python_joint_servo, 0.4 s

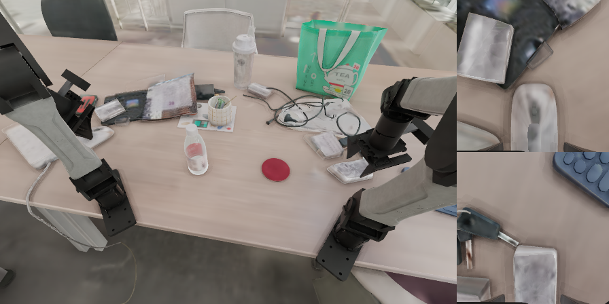R joints -73 77 45 -49 10 53, 206 -359 40, 10 -20 -97, -93 -36 -2, 67. L joints 102 88 56 -54 27 80, 186 498 54, 40 -21 -89, -46 -89 0, 73. Camera -218 -49 542, 63 10 -77, 16 -99 0
right.servo_j([-1.279, 1.351, 0.781, -0.854, 0.175, 0.928])
right.gripper.move(0.067)
left.servo_j([1.773, 1.532, 0.981, -0.938, 0.463, 1.392])
left.gripper.move(0.073)

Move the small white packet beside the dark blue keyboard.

right.servo_j([-1.295, 1.394, 0.731, -0.791, 0.166, 0.914])
right.gripper.move(0.068)
left.servo_j([1.718, 1.579, 0.889, -0.767, 0.458, 1.321])
